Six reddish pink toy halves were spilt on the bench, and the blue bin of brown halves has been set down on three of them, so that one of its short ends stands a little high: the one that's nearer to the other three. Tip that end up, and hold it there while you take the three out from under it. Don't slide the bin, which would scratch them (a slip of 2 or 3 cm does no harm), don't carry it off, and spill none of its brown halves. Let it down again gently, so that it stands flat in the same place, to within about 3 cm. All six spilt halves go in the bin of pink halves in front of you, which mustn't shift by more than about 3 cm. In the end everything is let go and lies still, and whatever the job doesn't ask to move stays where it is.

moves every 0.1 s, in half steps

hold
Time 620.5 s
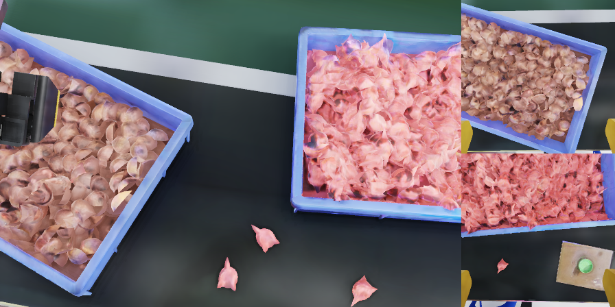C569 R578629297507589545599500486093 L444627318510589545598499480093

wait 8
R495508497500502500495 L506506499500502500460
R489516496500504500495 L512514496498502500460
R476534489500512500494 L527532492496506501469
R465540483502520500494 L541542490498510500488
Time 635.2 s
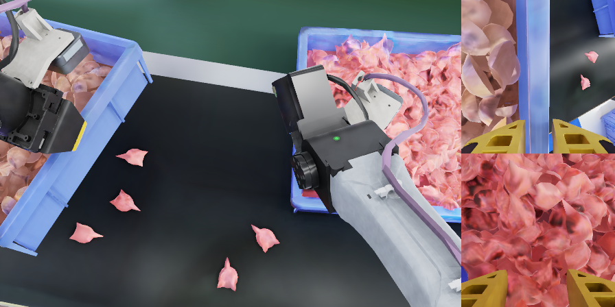C569 R544680327535583544581497441039 L458649318545589507581463454014

R473434484505494503500 L506454499499500482490
R461422465503490504506 L510458499499500482490
R445410454507486505506 L512460500499498482490
R437416445507484507500 L512462498502498484490
R438432438507486507500 L514462498502498484490
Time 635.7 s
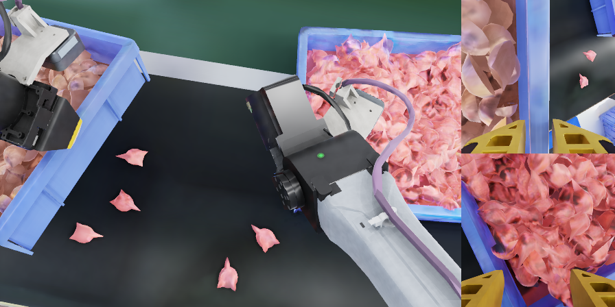C569 R536673321531583546586496450044 L457648318546589506580462454014

R443454431505486505500 L514464498502498484490
R447472425501486506500 L514464498502498484490
R450486420499486504500 L516470498502500486490
R450490424501486504500 L518476497500500486490
R451496426501486506500 L521482495500500486490
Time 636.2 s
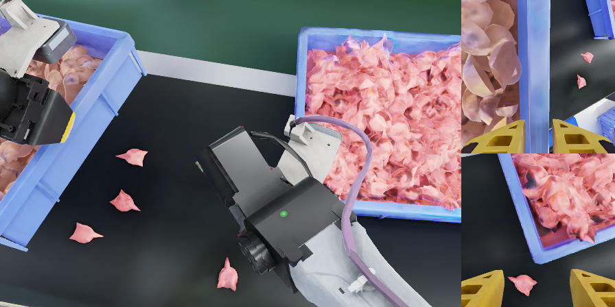C569 R523672308523584549593497463044 L456645319547588507580461455014

R453500428501486506500 L519486495500502488490
R456506432503488506500 L519488495500502488490
R454510434503488508500 L518488495500502488490
R452512436503490508500 L518490497501500490490
R451510441505492509500 L516492498501500490490
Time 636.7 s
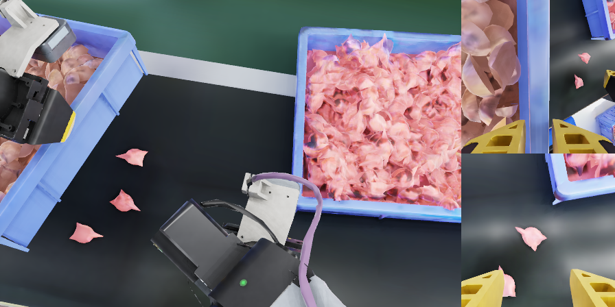C569 R514679293517586548597493477044 L456644318548587507580460455014

R448510447508494511500 L514494498501500492490
R450514451508498511500 L510494499501500492490
R463504471510502511500 L510494499501500492490
R469510482510506511500 L510494499501500494490
R474518490509508507500 L510494499499500494490
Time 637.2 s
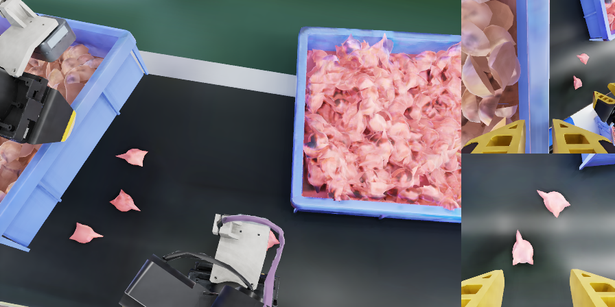C569 R506684284512587549598496483044 L457644318549587507579459455014

R476524487507508505500 L510494499501500494490
R479516493509508505500 L510494497501500494490
R486510502509508507500 L510496499499500494490
R489508510509508507500 L510496499499500494490
R492508511509506505500 L510496499499500494490
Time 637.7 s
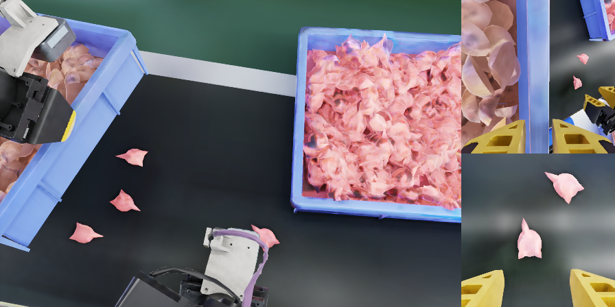C569 R503689282512587548598497482044 L457644318549587507579459455014

R494508511508506503500 L508496499
R494506511508506503500 L508496499
R496504513508506503500 L508496499
R498504516508506503500 L508496499
R500500514508506503500 L508496499
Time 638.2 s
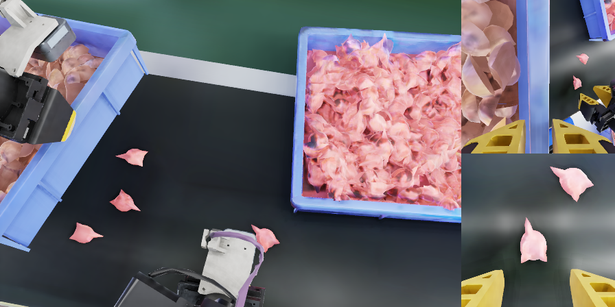C569 R502693283512587548598497481044 L457644318549587507579459455014

R500494512508504503500 L508496499
R499490510508504503500 L508496499
R499490510508504501500 L508496499
R499490510508504501500 L508496499
R501488510508504501500 L508496499
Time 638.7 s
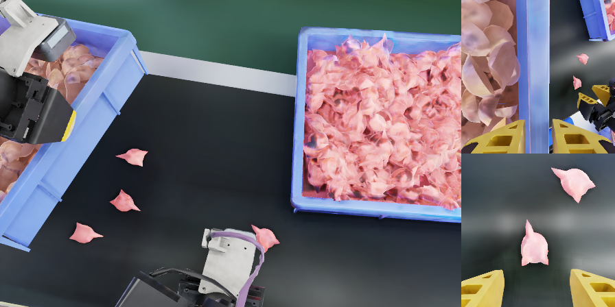C569 R502693284511586549598498481044 L457644318549587507579459455014

R501490508506504501500 L508496499
R499492506 L508496499
R499492504 L508496499
R498494502 L508496499
R496494501 L508496499
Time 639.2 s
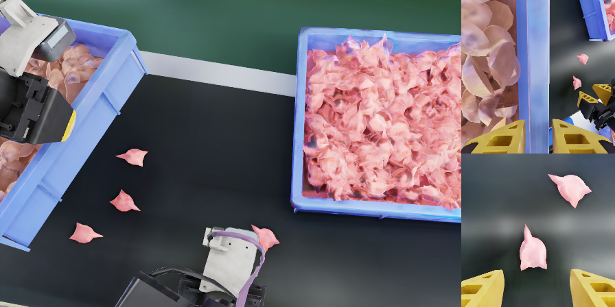C569 R503692284513585551598498480044 L457644318549587507579459455014

R496496501 L508496499
R496496501 L508496499
R496496501 L508496499
R496496501 L508496499
R496496501 L508496499
R496496501 L508496499
R496496501 L508496499
R496496501 L508496499
R496496501 L508496499
R496496501 L506496499
R498496500 L506496499
L506496499
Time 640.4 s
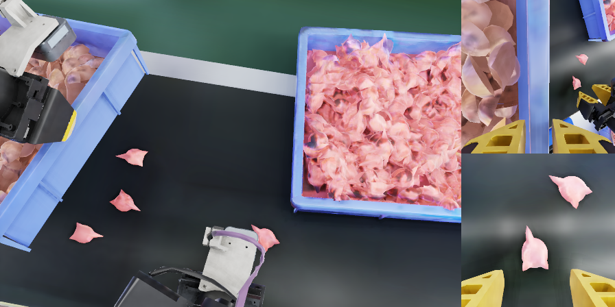C569 R503692285512585551598498479044 L457644318549587507579459455014

L506496499
L506496499
R499506504 L506496499
R499514506 L506496499
R501528510 L506496499
R504538514 L506496499
R508546511 L506496499
R512548502495496493500 L506496499
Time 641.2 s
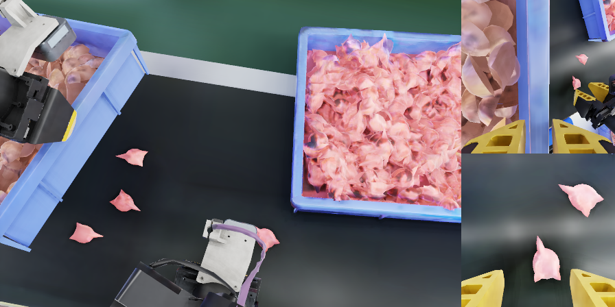C569 R501693288509584553597504477044 L457644318549587507579459455014

R516550498495496491500 L506496499
R518550497493496491500 L506496499
R518552497492496489500 L506496499
R520552497492496489500 L506496499
R517548493492494489500 L506496499
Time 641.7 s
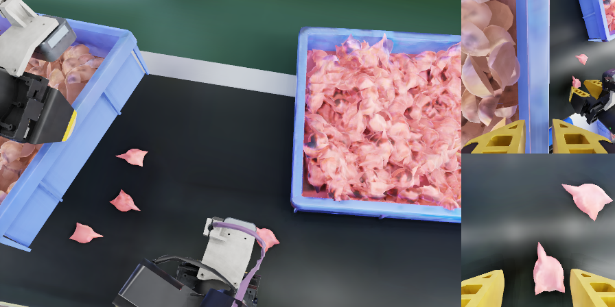C569 R501696289509584554597504477044 L457644318549587507579459455014

R517546493493494491495 L506496499
R517544493493494491495 L506496499
R519542491492494489494 L506496499
R519540489492496489494 L506496499
R518538487490496489494 L506496499
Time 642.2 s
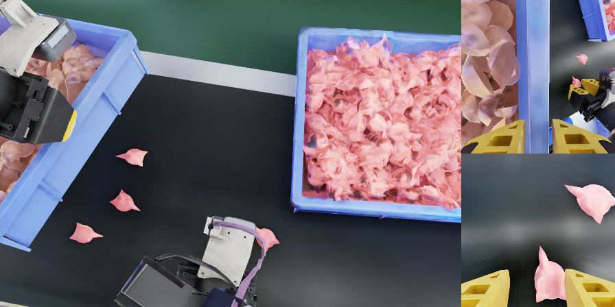C569 R501697290509584554597504477035 L457644318549587507579459455014

R520536487490496489494 L506496499
R520536487490496489494 L506496499
R518536487492496489494 L506496499
R516534487493496491494 L506496499
R512530488491496493494 L506496499
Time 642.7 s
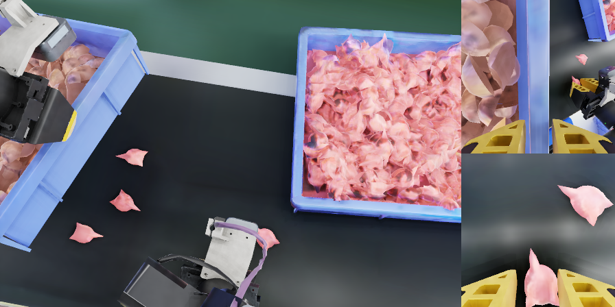C569 R502699290512583554598501478025 L457644318549587507579459455014

R506526487492496497494 L506496499
R505514491494498499494 L506496499
R505514491494498499495 L506496499
R505514491494500499495 L506496499
R504514489494500499507 L506496499
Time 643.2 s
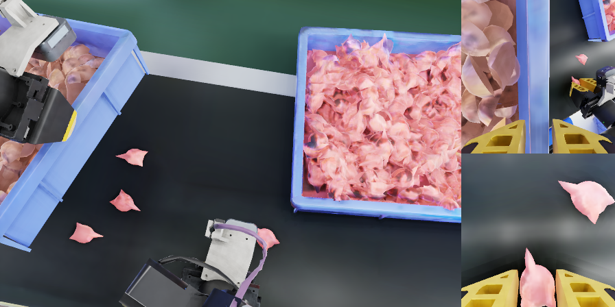C569 R503700290512584554598500479023 L457644318549587507579459455014

R505514491494500499500 L506496499
R505514491494500499500 L506496499
R505514491494500499500 L506496499
R504514489494500499500 L506496499
R505514491494500499500 L506496499
R505514491494500499500 L506496499
R504514489494500499500 L506496499
R504506485494500499500 L506496499
R503498481494500499500 L506496499
R506472475494500499500 L506496499
R510448470494500501500 L506496499
R523424478 L506496499
R532406495 L506498499
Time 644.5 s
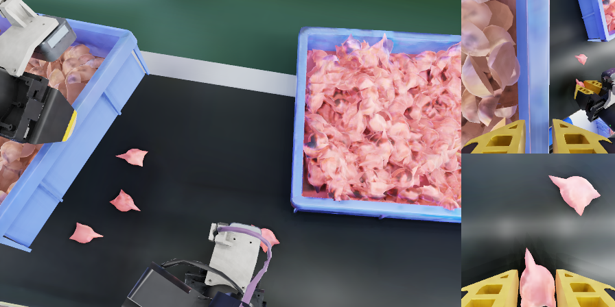C569 R504696287511585551598499480023 L457644318550587507579458455014

R541404520 L506498499
R550408537 L506498499
R555416543 L506498499
R552418541501494496500 L506498499
R549416541504492497500 L506498499
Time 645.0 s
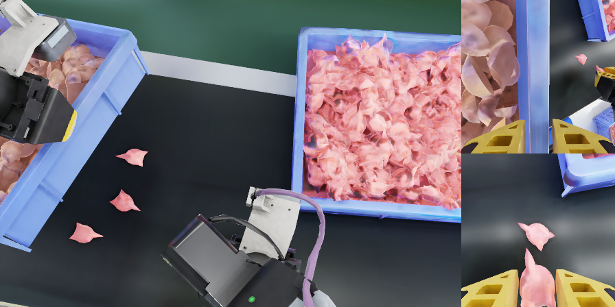C569 R515684295513585551597500476023 L457644318550587507579458455014

R549416543504490497500 L506498499
R549416547506490499500 L506498499
R549418547506490499500 L506498499
R552426549506490501500 L506498499
R552430551506490501500 L506498499
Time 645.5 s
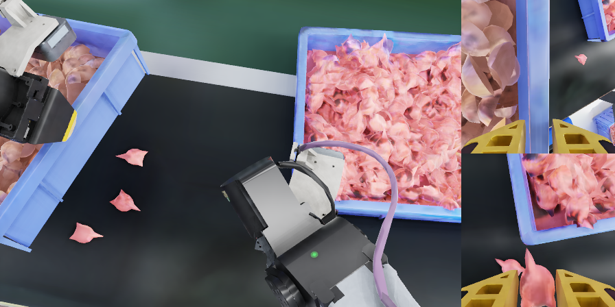C569 R527676305514585550597498476023 L457644318550587507579458455014

R553438555508490501500 L506498499
R551442559510488503500 L506498499
R549450561510488503500 L506498499
R547454570513488504500 L506498499
R544460578515488504500 L506498499
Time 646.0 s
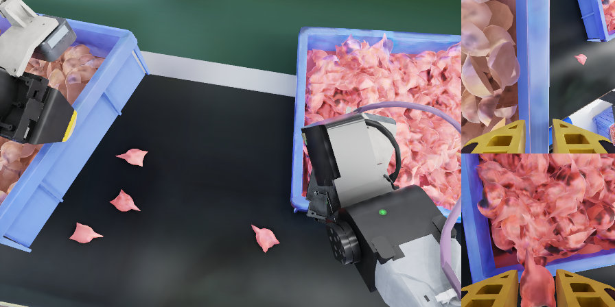C569 R542673313515586548597496477023 L457644318550586507579458455014

R542470583517488504500 L504498501
R540484581517490504500 L504498501
R538494579519490503500 L504498501
R525502573519490505500 L504498501
R517508564519490505500 L504498501
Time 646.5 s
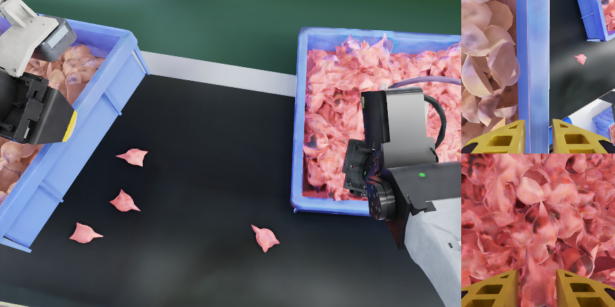C569 R553678323514586549597497478023 L457644318550586507579458455014

R505504550519492503500 L504498501
R499504536514492502500 L504498501
R496494527514494502516 L504498501
R495484523512496502516 L504498501
R497480521512498502510 L504498501
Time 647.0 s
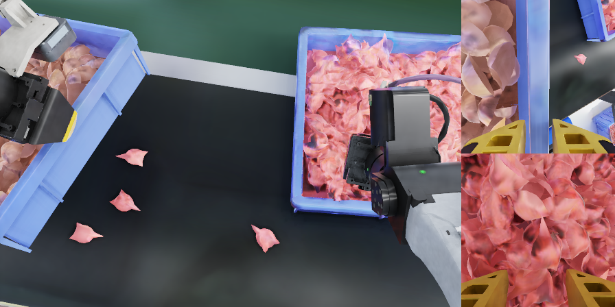C569 R554682327512585552598498481038 L457644318550586507579458455014

R497480519510498503500 L504498501
R496480517510498503500 L504498501
R496482517510498503500 L504498501
R496474511508500503500 L504498501
R493468505506500501500 L504498501
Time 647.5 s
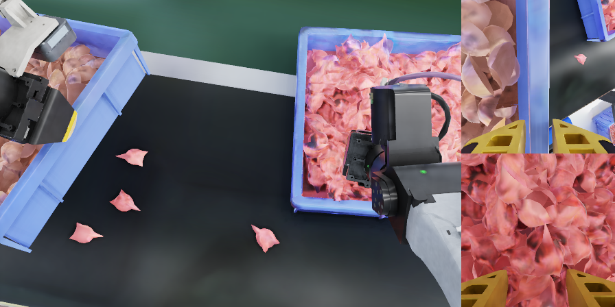C569 R553681328511584554598499481039 L457644318550586507579458455014

R486450490506494501500 L504498501
R477430479508490501500 L504498501
R466418463510482503506 L504498501
R452420448510474503506 L504498501
R444444433508468501500 L504498501
